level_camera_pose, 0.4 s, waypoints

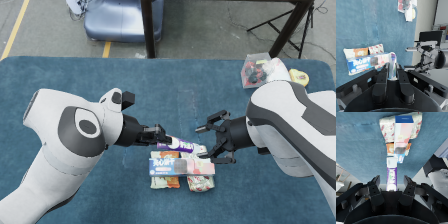R 98 638 183, -71 71 0, 1 1 -100, 60. L -7 625 183, 74 67 0, 67 -74 1, 14. Camera 867, 1 92 39, 100 -1 0
R524660296429571500501501400060 L498656296574567500567426501014

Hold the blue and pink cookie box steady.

R535667291429571499502500400060 L505655292548588500588452502000
